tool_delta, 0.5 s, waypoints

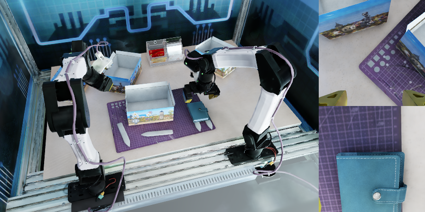R 173 779 772, -4 99 14, 98 1 21, 94. L -239 687 771, 24 83 50, 86 6 -50, 47. Camera 856, 0 73 68, 100 1 0

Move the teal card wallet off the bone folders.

R479491501498484503500 L506511491489494507499
